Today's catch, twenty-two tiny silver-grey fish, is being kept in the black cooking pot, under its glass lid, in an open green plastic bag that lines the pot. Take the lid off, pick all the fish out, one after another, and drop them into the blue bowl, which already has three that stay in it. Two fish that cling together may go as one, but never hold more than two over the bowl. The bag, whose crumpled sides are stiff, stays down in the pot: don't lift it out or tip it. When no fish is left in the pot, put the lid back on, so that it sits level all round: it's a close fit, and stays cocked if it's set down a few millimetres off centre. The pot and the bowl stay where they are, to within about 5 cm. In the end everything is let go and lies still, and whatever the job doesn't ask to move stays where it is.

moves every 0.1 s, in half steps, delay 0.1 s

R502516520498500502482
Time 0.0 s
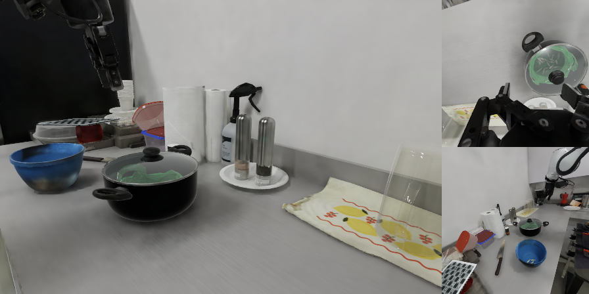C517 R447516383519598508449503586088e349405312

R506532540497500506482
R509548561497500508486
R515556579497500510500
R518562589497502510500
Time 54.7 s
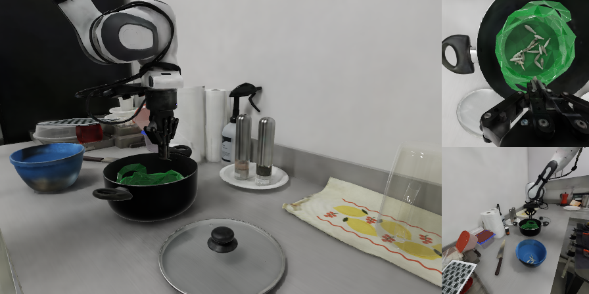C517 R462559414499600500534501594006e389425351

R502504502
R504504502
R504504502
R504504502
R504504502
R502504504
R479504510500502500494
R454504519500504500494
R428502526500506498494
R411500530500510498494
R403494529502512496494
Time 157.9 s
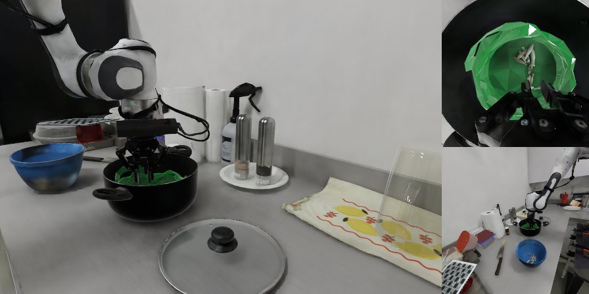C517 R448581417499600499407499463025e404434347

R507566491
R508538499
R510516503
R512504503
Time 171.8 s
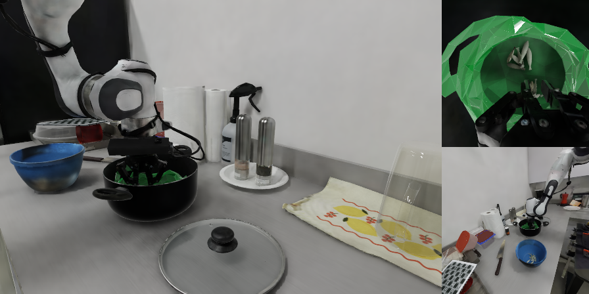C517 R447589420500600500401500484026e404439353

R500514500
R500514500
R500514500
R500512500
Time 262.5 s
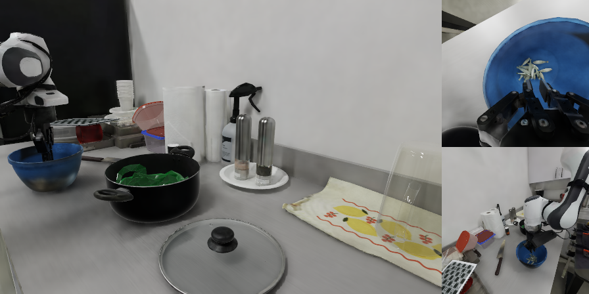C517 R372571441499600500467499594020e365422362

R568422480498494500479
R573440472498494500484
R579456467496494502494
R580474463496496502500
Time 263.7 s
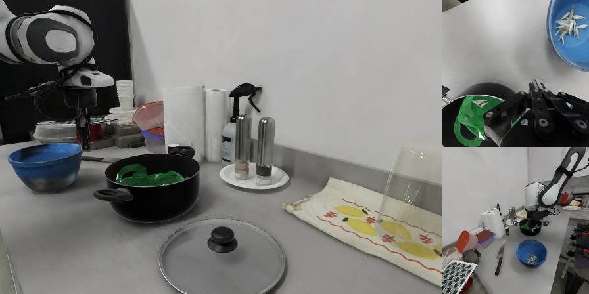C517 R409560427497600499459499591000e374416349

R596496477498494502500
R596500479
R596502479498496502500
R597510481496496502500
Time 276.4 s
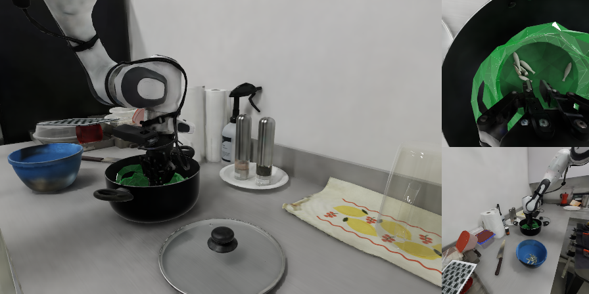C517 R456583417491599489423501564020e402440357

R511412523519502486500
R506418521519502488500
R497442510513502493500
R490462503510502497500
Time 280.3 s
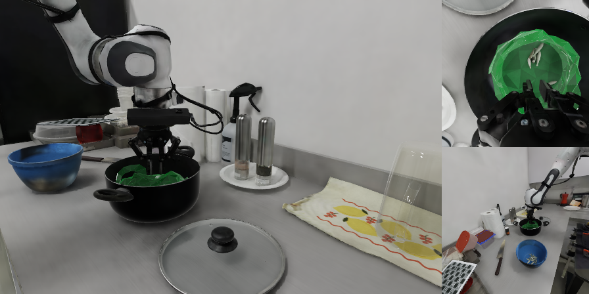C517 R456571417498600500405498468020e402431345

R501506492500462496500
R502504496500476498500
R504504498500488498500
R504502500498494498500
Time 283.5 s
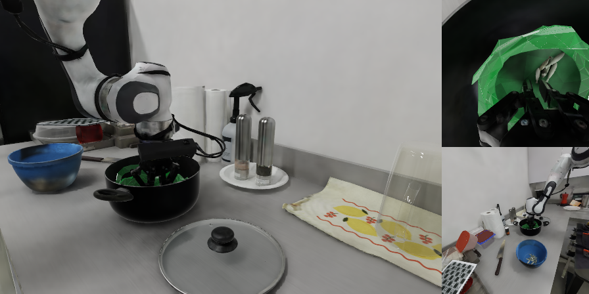C517 R456590417500600499412500452020e410443349

R498506496
R498508496
R498510496
R497510492
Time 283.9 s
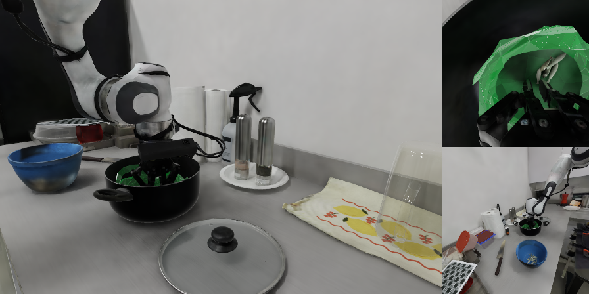C517 R456590417500600499412500452020e410443350

R498508486
R502506484
R502504480
R500504484
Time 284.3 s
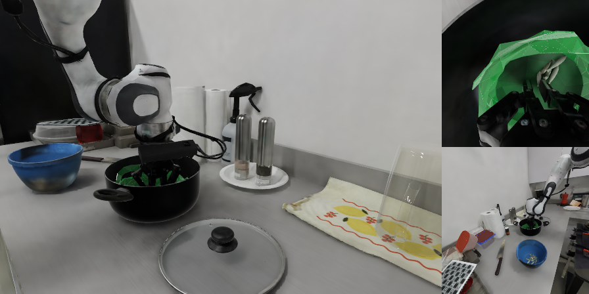C517 R457591415501600499412500453020e410443350

R498502486
R497506490
R495510492
R495508492502498502480
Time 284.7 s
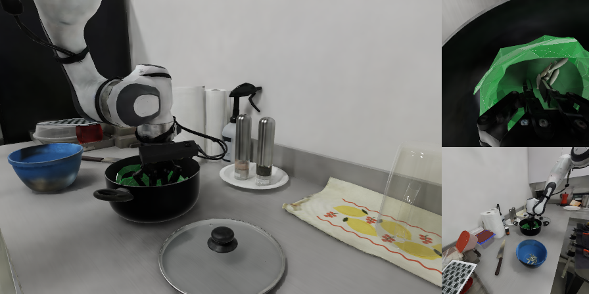C517 R458591415501600499412500453020e410443350

R495508492502498502480
R495508492502498502484
R495508492502498504494
R493486493502498504495
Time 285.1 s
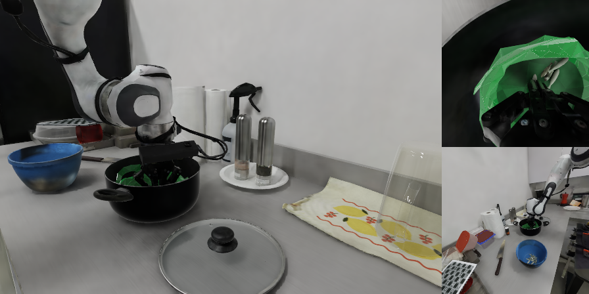C517 R458591415501600499412500453005e410443349

R491462493502498504495
R480438498500498504495
R468414503
R447392508
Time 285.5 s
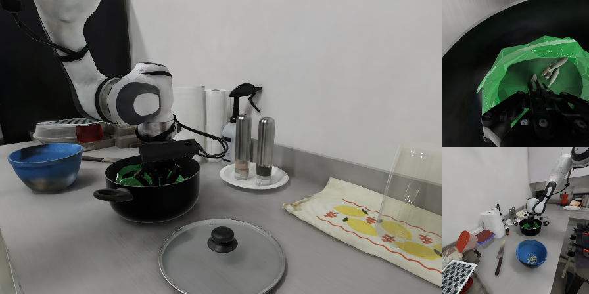C517 R458588416501600501412501453005e409441348

R427378510
R415370509
R410370506
R416380501
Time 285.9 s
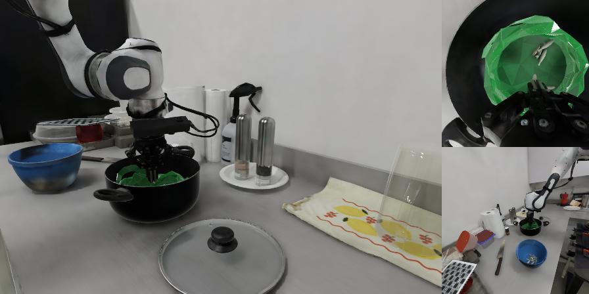C517 R450573421501600502413502451005e402432346

R423392496
R444424488
R462452482
R476474481
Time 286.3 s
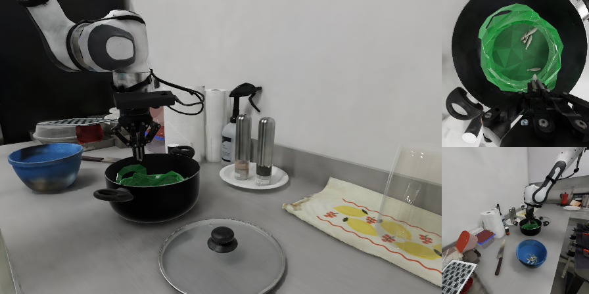C517 R443561423501600501413502451005e394424343

R480484482496504504495
R485488490
R491488495
R496490498
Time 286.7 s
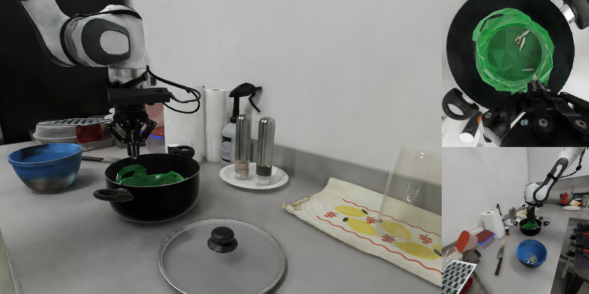C517 R440560420500600499412499452005e392422342

R500494500
hold
hold
hold
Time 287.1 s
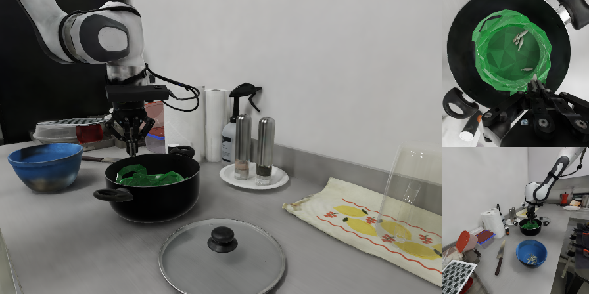C517 R440559420500600499412499453004e391422342

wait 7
R477502511
R452502517
R426502526
R411500530
R407496530
R407492530
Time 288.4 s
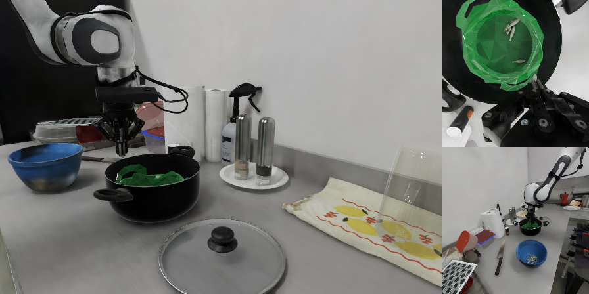C517 R429560424497600498413497451004e390421343

R410490528504502496496
R412490526503502494496
R412490526504502496496
R412492526504502496496
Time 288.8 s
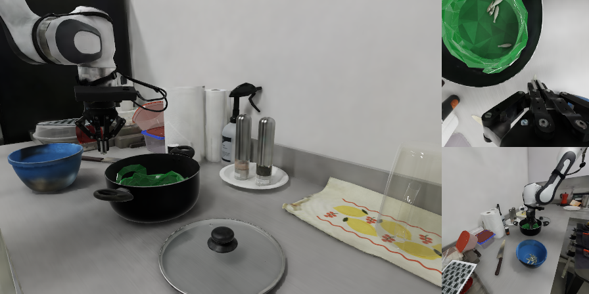C517 R415560429497600498413497451004e385420345

R412492526504502496496
R414492527504504496496
R414492527503504494496
R414490527503504494496
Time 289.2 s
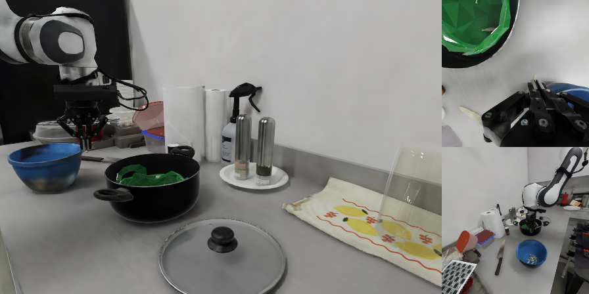C517 R401560432497600498413497451004e381419347

R412492528503502494496
R415492529503502494496
R417502529503502494496
R421510529503502494496
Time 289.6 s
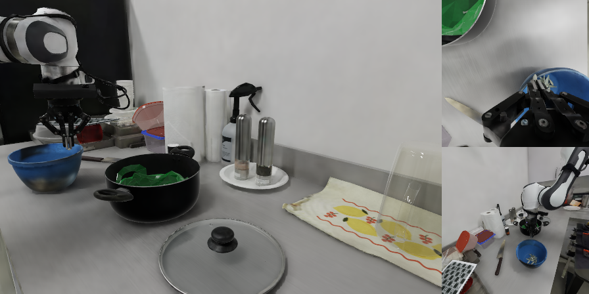C517 R387560436497600498412497452004e377418350

R425528528504500496496
R431544528
R441566527
R452584525
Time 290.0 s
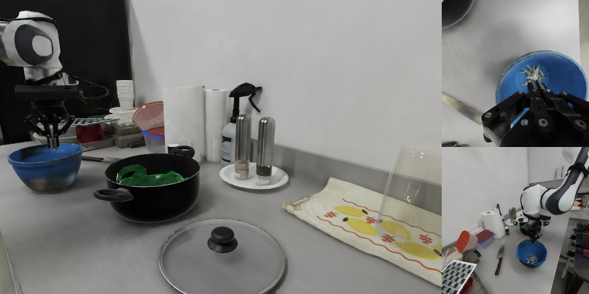C517 R375563439498600498413498451004e376420354

R464592524
R473596527
R487570528
R495542527
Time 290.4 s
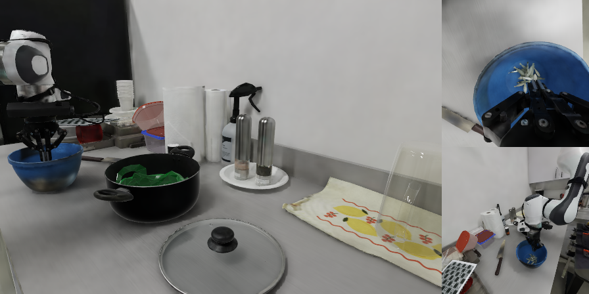C517 R370575439498600498413497451004e377425360

R513494523504502496526
R524456517506502495526
R539430508503502494522
R548414497502500496513
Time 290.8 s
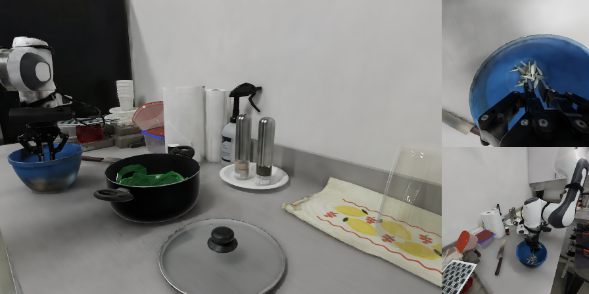C517 R371574442498600500412498453026e377425361

R560412481
R569418470
R578438459
R581454453
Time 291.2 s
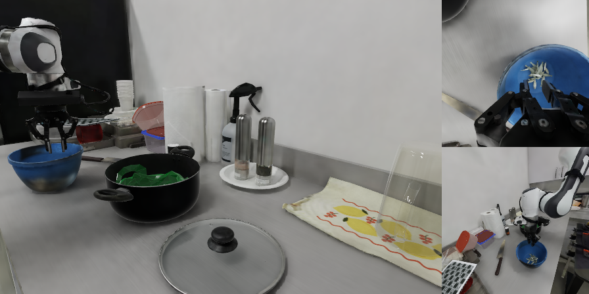C517 R381563440499600500412499453030e377420354

R583472453
R583482453
R586490454
R586492456
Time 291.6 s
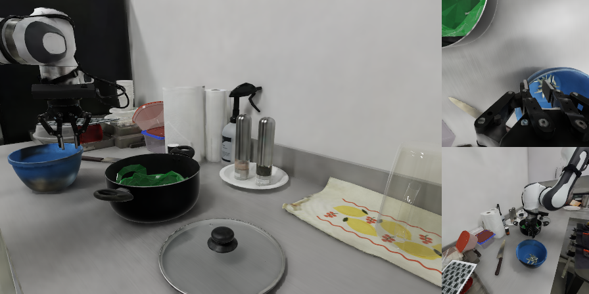C517 R394560434499600500412499453030e379418348

R588492458
R590492460
R590492460
R592492462
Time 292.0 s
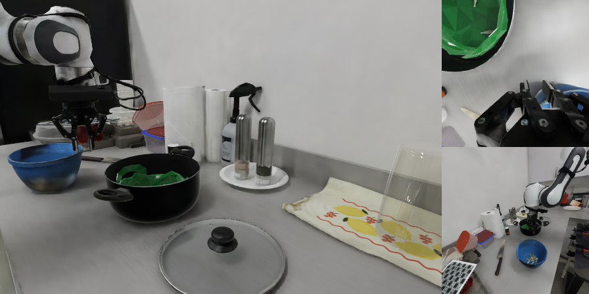C517 R406560429499600500412499453030e381418345

R593490464
R595490465
R595490467
R595492469
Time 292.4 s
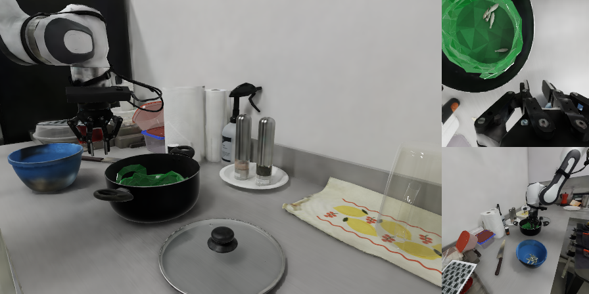C517 R421560422499600500412499453030e385418342

R595498471
R595504471
R594518474
R592530476
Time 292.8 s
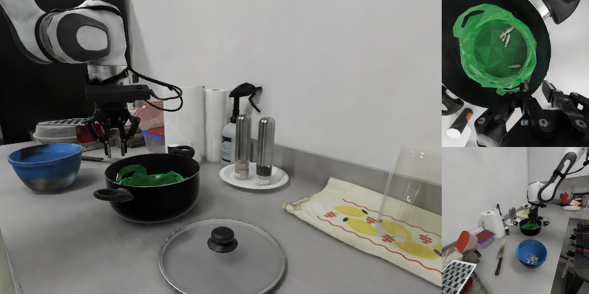C517 R434559416500600500412500453030e388419340

R567530487
R559536491
R552540496
R552540496
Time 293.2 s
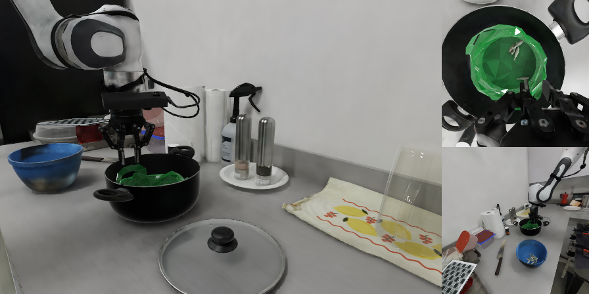C517 R442562413499600500411499453030e392421339

R544534497
R544530499
R540528500
R538526500
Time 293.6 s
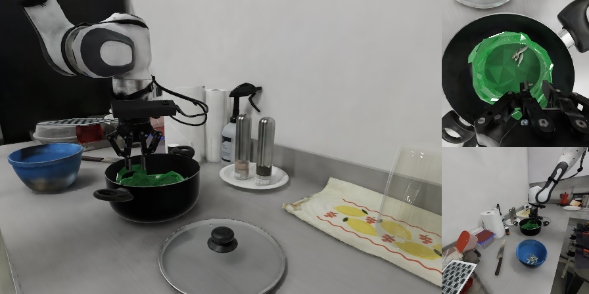C517 R446567411498600499411498454030e396424340

R536524500
R534524502
R534524502502496496500
R534524502502496496500
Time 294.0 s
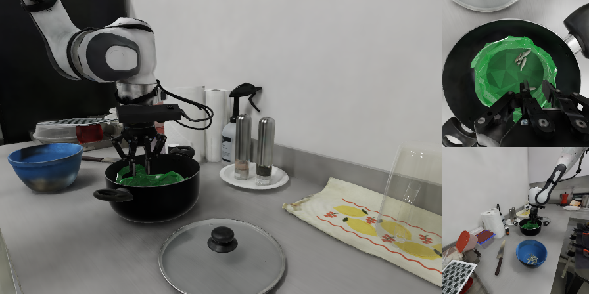C517 R448568410497600499411497454030e398426340

R532522502502496496500
R529518505502496496500
R525514505501496494500
R521512506501496494500
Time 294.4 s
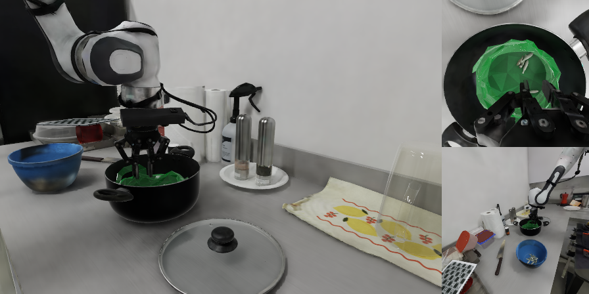C517 R450570410497600499411497454030e399427341

R519510506501496494500
R519510506502496496500
R515510506
R511508505
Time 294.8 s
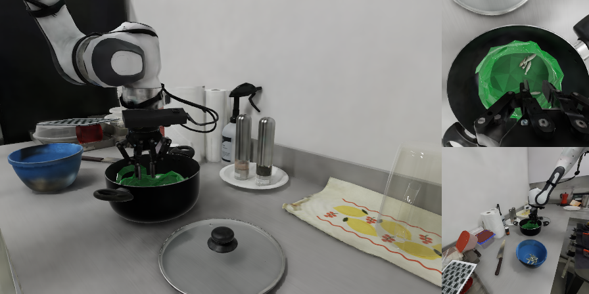C517 R452571410499600499412499453030e400428341

R505506506
R502502504
hold
hold
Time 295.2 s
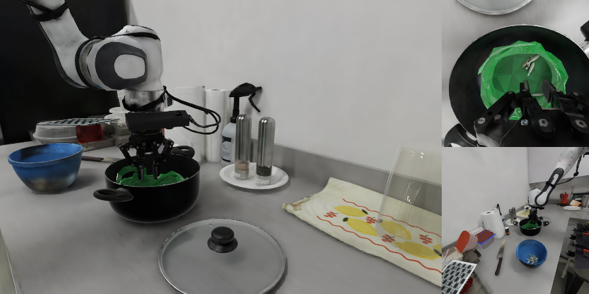C517 R453572410499600500412499452030e401429341

R498496498
R498498496
R498498496
R498498496
R498498496
R498498498
R498498498
R494520501500492500494
R490544501500486500494
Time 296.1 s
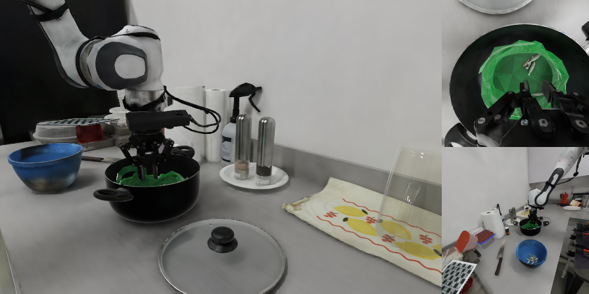C517 R453572411500600500413499452028e401429342

R488568503500480500500
R487588507500476500500
R491596509502482500500
R497594510502490500500
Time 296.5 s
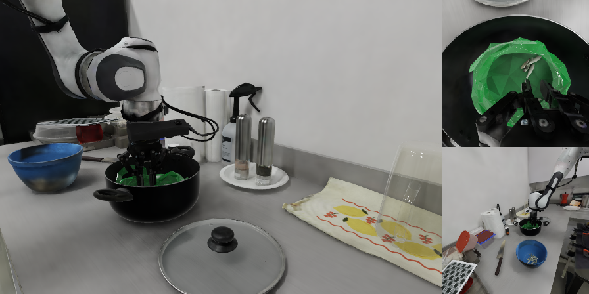C517 R450581410500600499418499443023e404433344

R503568512
R507542513
R509520513
R509508513
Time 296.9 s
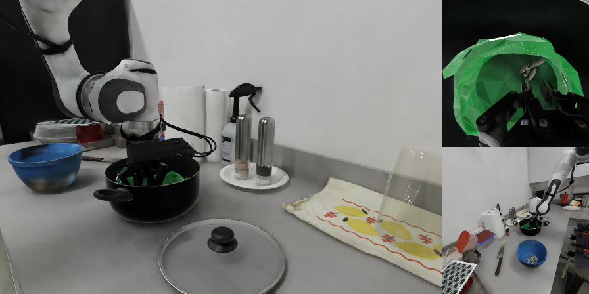C517 R450589410499600499419499441023e407438347

R509504511
R507506509
R503510506
R500514504
